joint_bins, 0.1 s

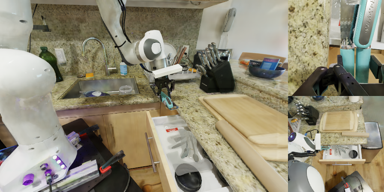R joints 19 14 -26 -133 -17 151 -50, 538 -102 46, 7 -26 -96, -84 51 -20, 50. Camera 35 -435 368, 63 63 -46, 71 -71 0

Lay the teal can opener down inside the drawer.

125 128 126 126 127 130 127 28
